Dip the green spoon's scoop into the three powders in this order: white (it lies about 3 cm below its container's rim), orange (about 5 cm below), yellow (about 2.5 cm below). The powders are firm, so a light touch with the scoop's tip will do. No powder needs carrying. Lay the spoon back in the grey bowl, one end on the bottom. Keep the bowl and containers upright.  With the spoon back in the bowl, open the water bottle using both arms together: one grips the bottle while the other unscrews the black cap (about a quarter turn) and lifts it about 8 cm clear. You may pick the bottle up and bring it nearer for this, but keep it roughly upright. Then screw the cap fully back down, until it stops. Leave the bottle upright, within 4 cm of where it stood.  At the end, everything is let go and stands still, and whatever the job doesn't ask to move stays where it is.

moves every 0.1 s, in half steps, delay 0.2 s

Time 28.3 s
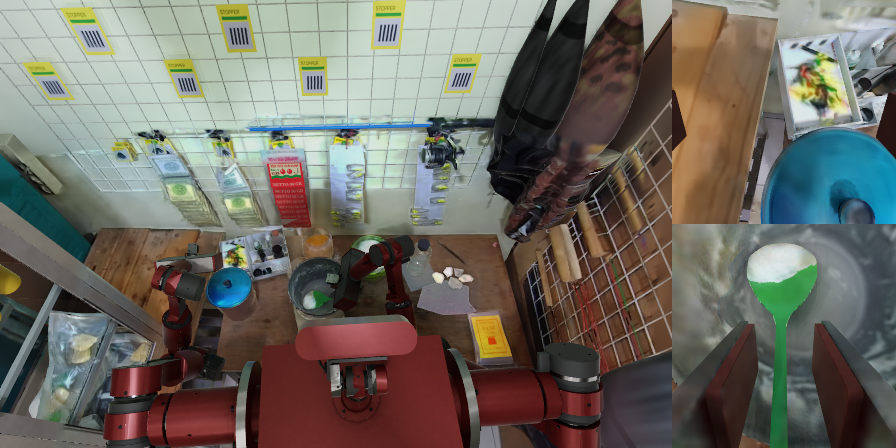C556 R492769372460591508519500598025e543760318 L397756393499579562600497505092e390772324

R584444544494554492514 L636482507516520499500
R598470551495566490500 L636482507518520499500e577512490
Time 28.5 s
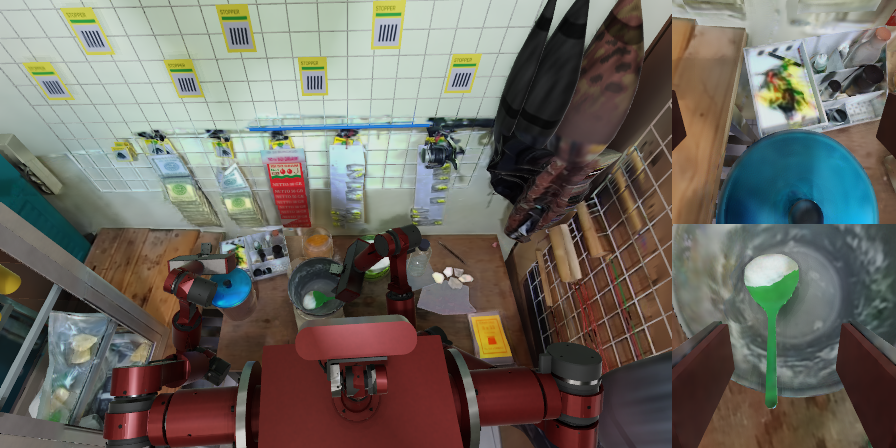C556 R498760375463592511533501594062e542756324 L410755394504575566600497497092e395773323

R602482549495572490500 L636484505516522499500e573512484
R598486549494572492500 L638486505516522499500
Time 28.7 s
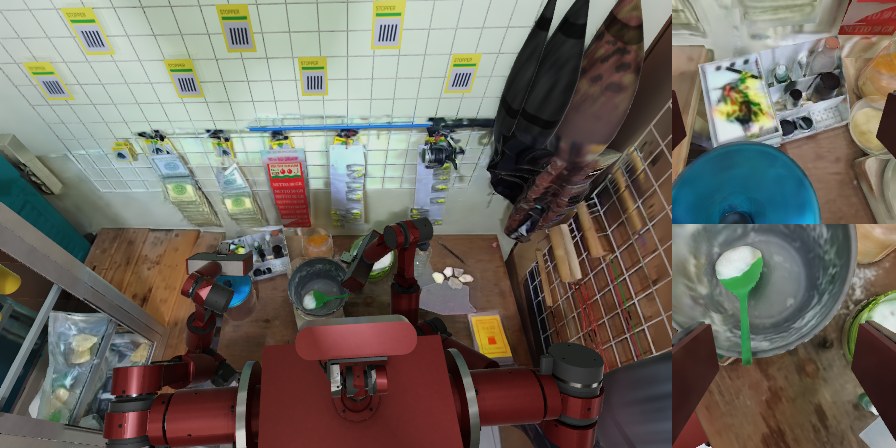C556 R508757380470594517555502584062e543754328 L424752395510570571599496490092e403775323

R592490545496570494500 L638490505516520499500
R588492543500572494500 L638496503514518499500
